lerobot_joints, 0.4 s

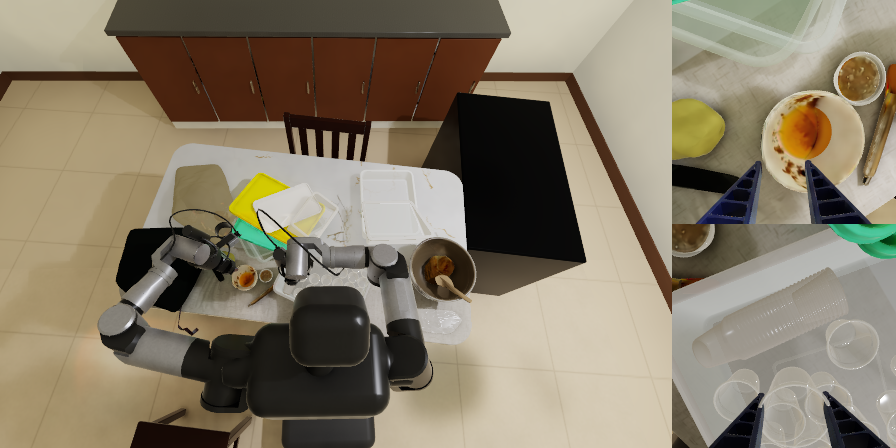R joints -86 -17 70 -89 -71 87 -47, 313 83 96, 10 10 -99, 74 -67 1, 41. L joints -37 90 -41 -102 99 63 107, 349 344 111, 12 -26 -96, -62 -77 14, 32. Camera 5 -23 1271, 41 -3 -91, -2 -100 2
{"right_j1.pos": -86.1, "right_j2.pos": -16.6, "right_j3.pos": 69.8, "right_j4.pos": -88.8, "right_j5.pos": -71.1, "right_j6.pos": 87.1, "right_j7.pos": -47.5, "right_grip.pos": 39, "left_j1.pos": -36.6, "left_j2.pos": 90.1, "left_j3.pos": -40.7, "left_j4.pos": -102.0, "left_j5.pos": 99.2, "left_j6.pos": 63.4, "left_j7.pos": 107.2, "left_grip.pos": 31}

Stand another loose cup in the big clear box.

{"right_j1.pos": -82.6, "right_j2.pos": -15.2, "right_j3.pos": 73.2, "right_j4.pos": -85.7, "right_j5.pos": -67.9, "right_j6.pos": 82.7, "right_j7.pos": -49.7, "right_grip.pos": 37, "left_j1.pos": -36.6, "left_j2.pos": 90.1, "left_j3.pos": -40.7, "left_j4.pos": -102.0, "left_j5.pos": 99.2, "left_j6.pos": 63.4, "left_j7.pos": 107.2, "left_grip.pos": 30}
